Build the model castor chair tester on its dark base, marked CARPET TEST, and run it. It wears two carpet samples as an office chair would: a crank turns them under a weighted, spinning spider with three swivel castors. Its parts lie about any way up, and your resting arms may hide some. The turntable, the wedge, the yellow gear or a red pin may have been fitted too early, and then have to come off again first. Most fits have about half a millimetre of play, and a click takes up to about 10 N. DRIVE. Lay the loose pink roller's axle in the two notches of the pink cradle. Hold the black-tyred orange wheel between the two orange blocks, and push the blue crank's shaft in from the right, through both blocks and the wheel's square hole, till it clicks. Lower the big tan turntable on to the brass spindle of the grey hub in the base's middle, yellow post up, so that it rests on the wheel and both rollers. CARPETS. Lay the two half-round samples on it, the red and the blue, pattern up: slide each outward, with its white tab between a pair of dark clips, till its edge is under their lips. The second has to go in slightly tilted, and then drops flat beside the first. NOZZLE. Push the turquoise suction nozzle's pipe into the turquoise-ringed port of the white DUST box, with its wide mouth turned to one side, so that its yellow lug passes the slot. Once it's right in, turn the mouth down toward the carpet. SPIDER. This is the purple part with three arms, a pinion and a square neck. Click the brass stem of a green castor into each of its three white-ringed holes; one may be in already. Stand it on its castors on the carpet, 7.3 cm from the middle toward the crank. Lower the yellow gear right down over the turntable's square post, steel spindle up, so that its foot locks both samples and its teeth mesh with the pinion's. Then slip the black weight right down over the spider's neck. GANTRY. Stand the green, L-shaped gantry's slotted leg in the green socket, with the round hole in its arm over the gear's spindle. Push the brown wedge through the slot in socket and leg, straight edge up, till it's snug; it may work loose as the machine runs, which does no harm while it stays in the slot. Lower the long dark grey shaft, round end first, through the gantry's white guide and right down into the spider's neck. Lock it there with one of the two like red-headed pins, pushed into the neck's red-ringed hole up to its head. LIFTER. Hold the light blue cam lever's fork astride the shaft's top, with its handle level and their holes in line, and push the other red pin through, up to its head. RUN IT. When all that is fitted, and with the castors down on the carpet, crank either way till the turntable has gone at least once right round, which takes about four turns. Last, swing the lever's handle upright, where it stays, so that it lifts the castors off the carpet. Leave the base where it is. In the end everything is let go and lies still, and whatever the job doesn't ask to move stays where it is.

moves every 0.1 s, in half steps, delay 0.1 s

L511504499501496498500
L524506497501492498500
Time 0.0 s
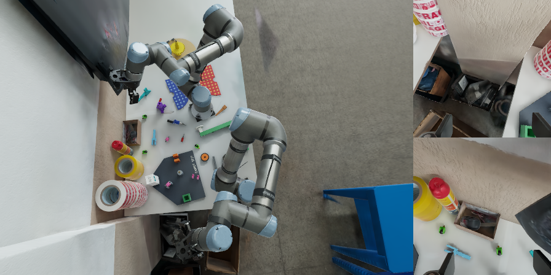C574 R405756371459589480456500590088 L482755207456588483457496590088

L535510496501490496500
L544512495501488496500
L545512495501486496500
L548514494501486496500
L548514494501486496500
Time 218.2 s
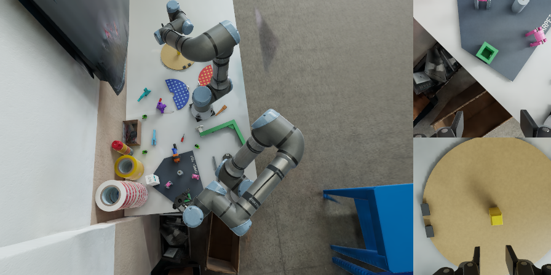C574 R457829509503600501456501590033 L492794237497600504562498579066

R480500498499494502500 L510494480
R482500498499494502500 L510496482497496497500
R482498498 L507496483
R484498499 L507496485
R484498499501496503500 L506496487498496499500
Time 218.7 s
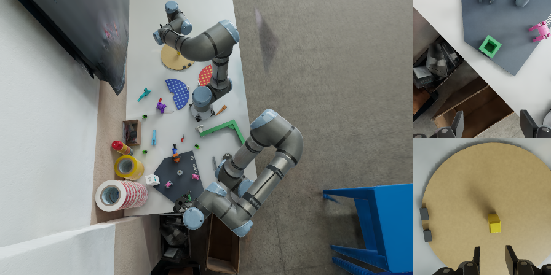C574 R455830509502600500453501588033 L493794234499600503560499580066

R485498500 L506496489
R487498500501496503500 L506496489
R487500500 L505496491
R490500499 L505496491498498499500
R490500499499496502500 L505498491
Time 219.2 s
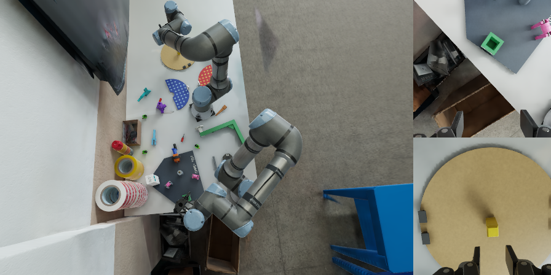C574 R453830509501600501451500587033 L494793232499600502559499581066

R490500499 L505498491
R490500499 L503498490498498499500
R490500499 L503496490
R489500501 L503496490498498499500
R489498501499496502500 L503496490
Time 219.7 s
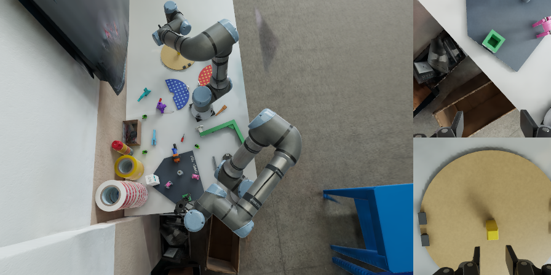C574 R452830508500600500450500587033 L494793231499600501558499581066

R489498501 L503496490499496497500
R489498501 L502496492
R491498501 L502498494
R494498500 L501498496
R494498500
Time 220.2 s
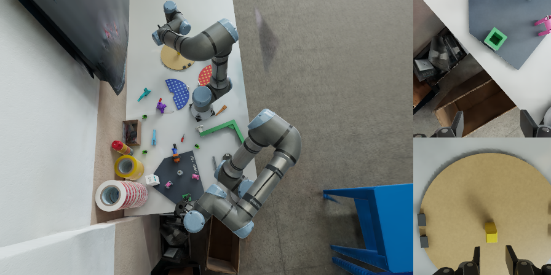C574 R451830508500600500449500586033 L495792230500600501557499582066

R496498501
R496498501
R497498501
hold
hold
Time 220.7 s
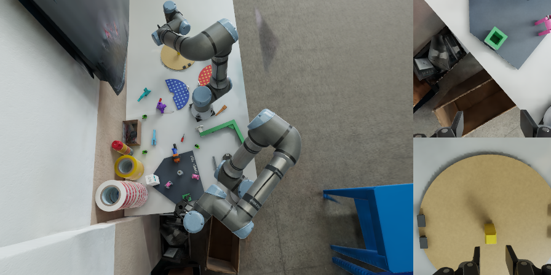C574 R451830508500600500449500586033 L495792230500600501557499582066

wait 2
R500512500
R500524500
R500536500
R503544499
R503542499
R503540497
R503540497
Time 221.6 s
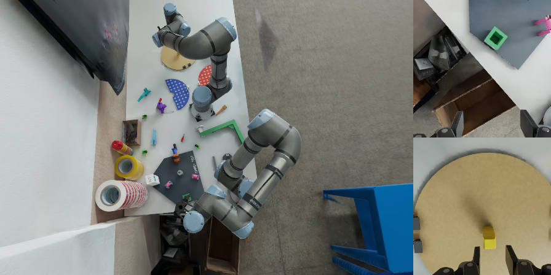C574 R450834509499600500449499586033 L495792230500600501557499582066

R503538497
R501536496
R501534498
R501530498
R501524498
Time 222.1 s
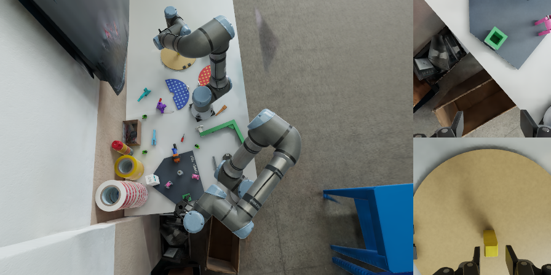C574 R450839508499600500449499586033 L495792230500600501557499582066

R503522499
R503520497
R503520497502500501500
R503520497
R503518499
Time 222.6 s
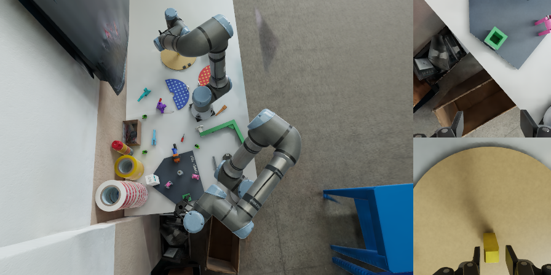C574 R450842508499600500449499586033 L495792230500600501557499582066

R503518499
R503516499
R503514499
R503514499
R503512499
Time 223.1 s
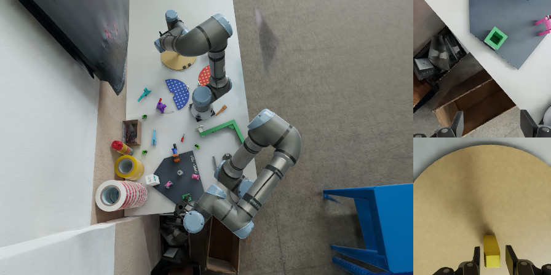C574 R450845508499600501449498586033 L495792230500600501557499582066

R503512499
R503512497
R503510497
R503510497
R503510499
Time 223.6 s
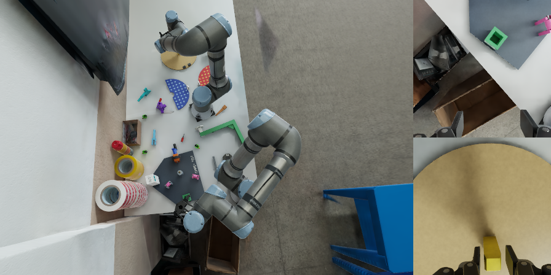C574 R450846508499600501449498586033 L495792230500600501557499582066

R503512499
R503512499
R503512499
R503512499
R503510499
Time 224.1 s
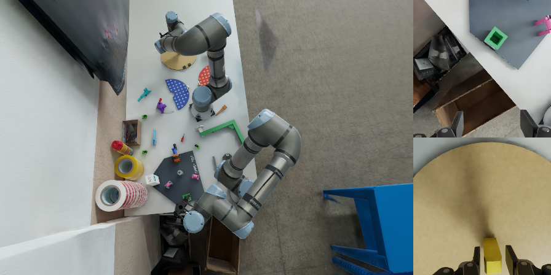C574 R450847508499600501449498586033 L495792230500600501557499582066

R503506497
R503504497
R503504497499500497468
R503502499499500497468
R503502499498500499468
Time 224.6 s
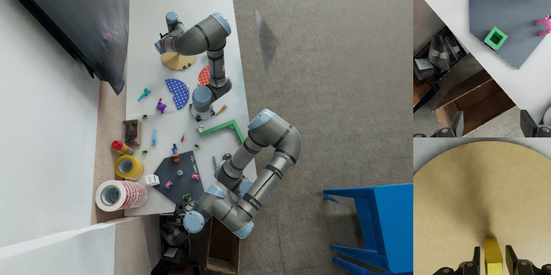C574 R450848508499600501449499586033 L495792230500600501557499582066

hold
R499500502500500500475
R499500502500500500481
R499500502500500500481
R499500502500500500481
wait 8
R500470500
R501440498
R500410481502492501490
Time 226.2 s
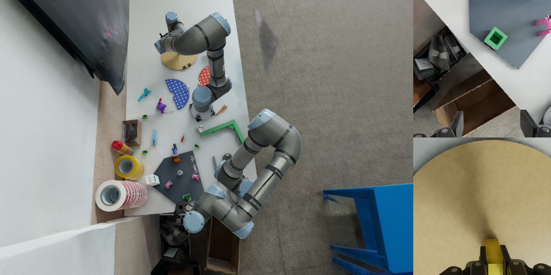C574 R451848508500600500449500586020 L495792230500600501557499582066

R496386465501486503490
R494374431501472503490
R493370403502462501490
R492368380502452501490
R496402398500462500490
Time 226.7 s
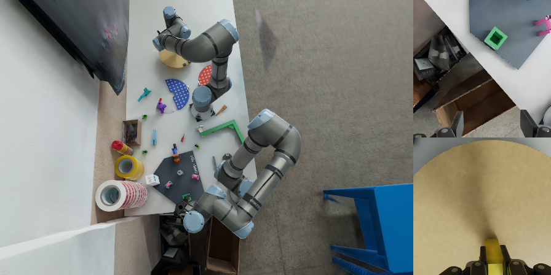C574 R450834503500600500443500582020 L495792230500600501557499582066

R496404392500458500490
R499406384500456500490
R497398369500450500490
R497392355502444501490
R499418384501456503490
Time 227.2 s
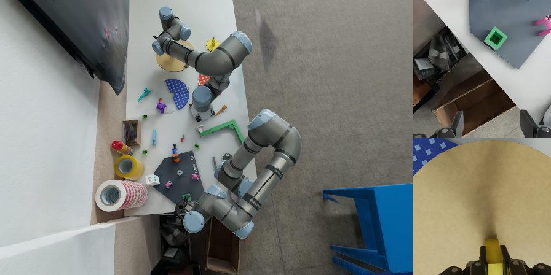C574 R449816483500600500424500564020 L495792230500600501557499582066

R500418380501454503490
R500418374502452501490
R498412359500446500490
R499426376500452500490
R500440399500460500490
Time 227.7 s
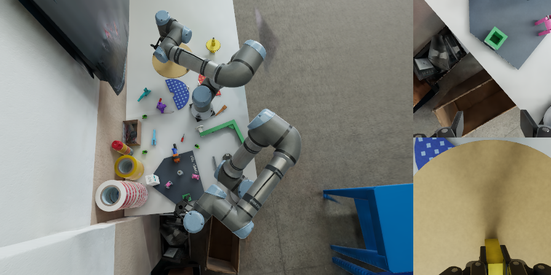C574 R449803464500600500410500543020 L495792230500600501557499582066

R501454425502470501490
R500464441501476503490
R499470449501480503490
R498472453501482503490
R499474456500482500490
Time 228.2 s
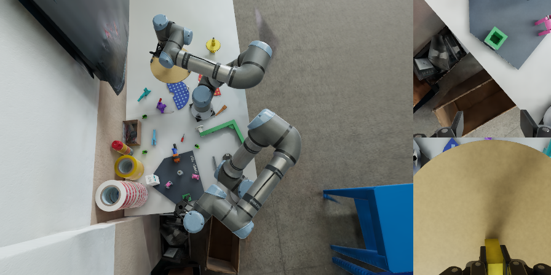C574 R449797452500600500404500527020 L495792230500600501557499582066

R499474458500484500490
R499476458500484500490
R499476456500484500490
R499476456501484503490
R499476456501482503490
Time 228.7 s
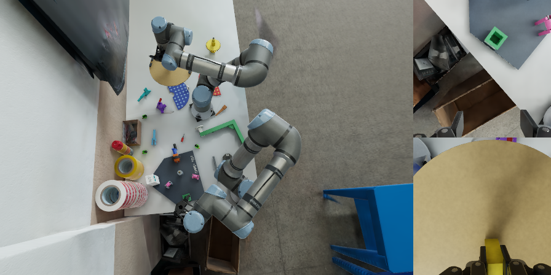C574 R449793445501600500402501519020 L495792230500600501557499582066

R499478456501482503490
R499478456501482503490
R500478454500482500490
R499478456500484500490
R499478456500484500490
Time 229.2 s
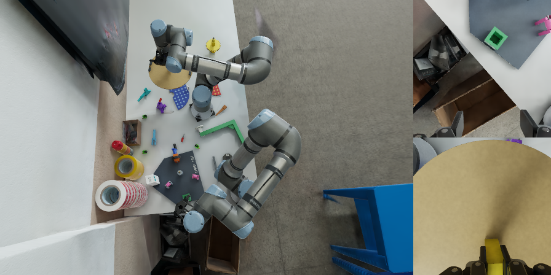C574 R449790438500600501400500510020 L495792230500600501557499582066

R499480456499484502490
R500480454499484502490
R500480454499482502490
R500480454499482502490
R499480451499482502490
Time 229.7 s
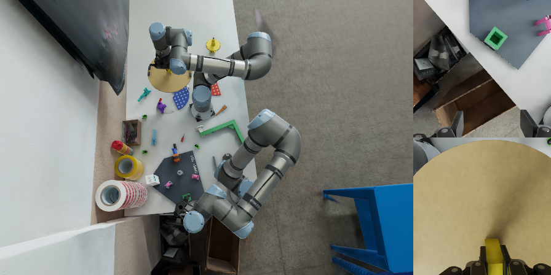C574 R449788431501600501400501501020 L495792230500600501557499582066

R499480451499482502490
R499482456500484500490
R499484456500484500490
R501484456500484500490
R502484454499482502490
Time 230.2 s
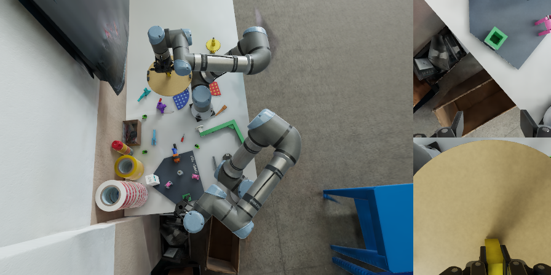C574 R449786425501600501400501493020 L495792230500600501557499582066

R500484454499482502490
R500484452499482502490
R500484452499482502490
R500484452499482502490
R500488460499484502490
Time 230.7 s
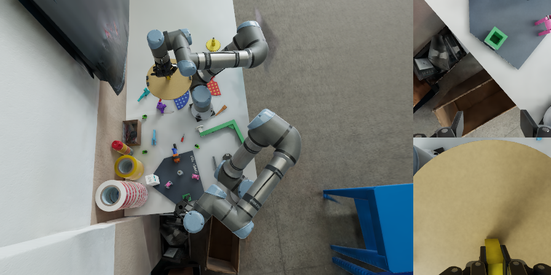C574 R449783418501600501401501483020 L495792230500600501557499582066

R501488458500484500490
R501488458500484500490
R501488456500484500490
R502488454499484502490
R502488453499482502490
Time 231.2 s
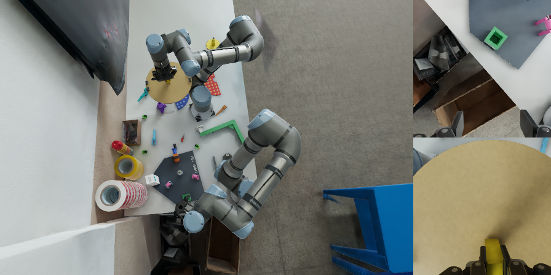C574 R449782411501600501403501474020 L495792230500600501557499582066

R503488451499482502490
R503488451499482502490
R502490461499486502490
R502492461500486500490
R502492461500486500490
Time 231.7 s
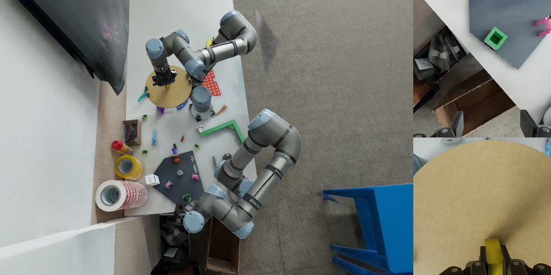C574 R450780404501600501406501466020 L495792230500600501557499582066

R501492458500484500490
R502492454500482500490
R502492453497482501490
R503492451497482501490
R503492451497482501490
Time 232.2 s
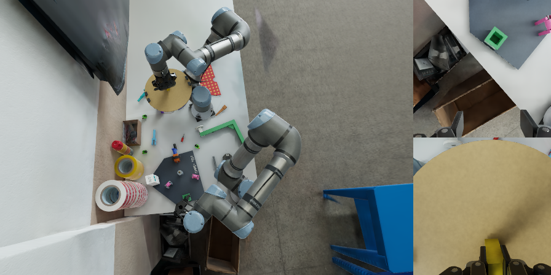C574 R450780398501600502409501458020 L495792230500600501557499582066

R503494457498484499490
R503494457500484500490
R503496457500484500490
R502496453500484500490
R503496451500482500490
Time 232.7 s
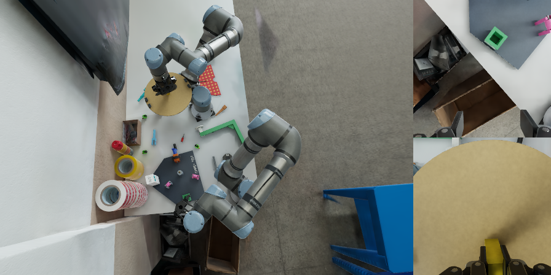C574 R450779392501600502413501451020 L495792230500600501557499582066

R503496451498482499490
R504496449498482499490
R504496449498482499490
R503498457498484499490
R503498457497484501490
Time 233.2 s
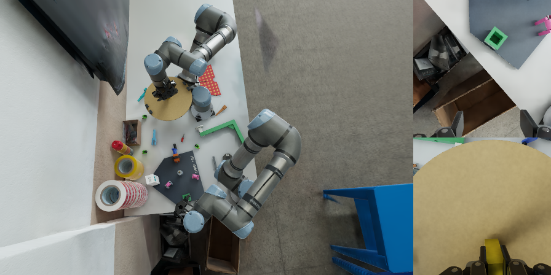C574 R451779384501600502418502443020 L495792230500600501557499582066

R504500455497484501490
R502500453497484501490
R503500451500482500490
R503502451500482500490
R504502449500482500490
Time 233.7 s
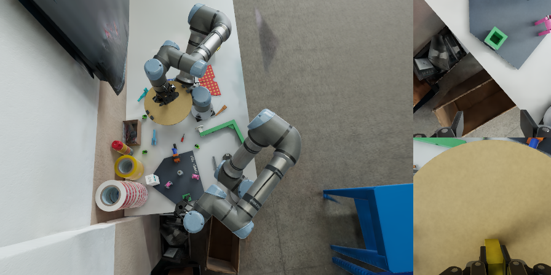C574 R451779378501600501423501436020 L495792230500600501557499582066

R504502449500482500490
R504500455498484499490
R503500457498484499490
R504502455498484499490
R504502453498482499490
